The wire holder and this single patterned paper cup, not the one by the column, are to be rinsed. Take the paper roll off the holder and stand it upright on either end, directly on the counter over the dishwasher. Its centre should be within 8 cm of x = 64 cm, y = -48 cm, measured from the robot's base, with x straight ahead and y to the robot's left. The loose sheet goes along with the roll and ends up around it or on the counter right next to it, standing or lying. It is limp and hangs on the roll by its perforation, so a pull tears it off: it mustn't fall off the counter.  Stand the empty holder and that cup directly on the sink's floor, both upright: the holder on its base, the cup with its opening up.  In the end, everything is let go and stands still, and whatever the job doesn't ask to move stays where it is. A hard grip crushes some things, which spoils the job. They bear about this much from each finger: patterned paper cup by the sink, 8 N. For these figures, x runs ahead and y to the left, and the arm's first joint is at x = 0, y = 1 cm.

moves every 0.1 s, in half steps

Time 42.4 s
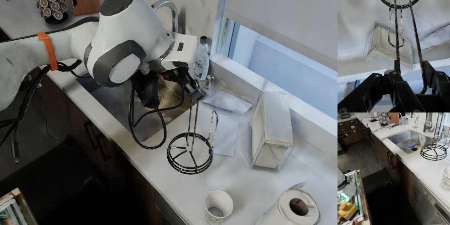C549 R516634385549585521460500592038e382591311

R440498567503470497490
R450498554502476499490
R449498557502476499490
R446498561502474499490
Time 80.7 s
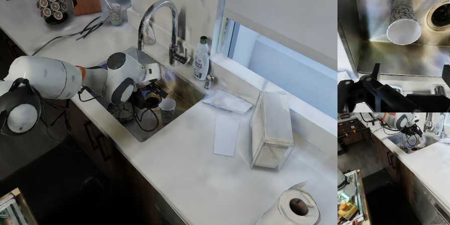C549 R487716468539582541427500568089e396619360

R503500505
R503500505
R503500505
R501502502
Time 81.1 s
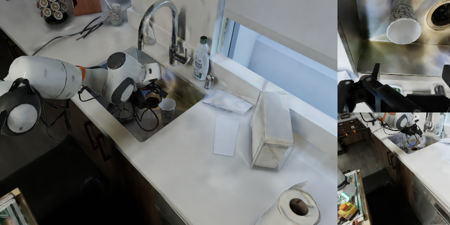C549 R487716468539582541427500568089e396619360

R501502502
R501504502
R501504502
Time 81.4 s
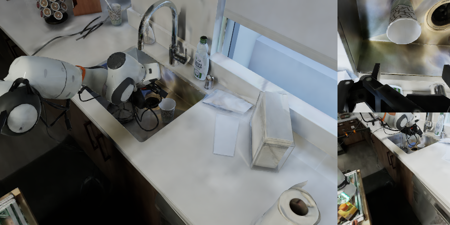C549 R487716468539582541427500568089e396619360

done
